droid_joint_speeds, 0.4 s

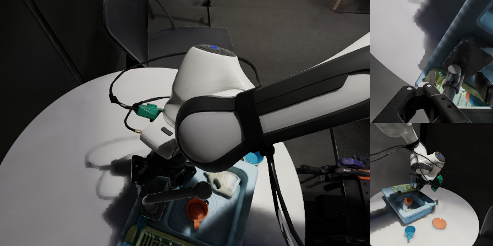R joints -19 36 16 -98 42 141 -140, 732 28 157, 29 52 -80, -91 -10 -40, 52. Camera 652 127 721, 4 -45 -89, -100 -10 0

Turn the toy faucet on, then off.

[-0.05, -0.07, 0.05, -0.13, 0.03, 0.04, -0.05, 0.39]
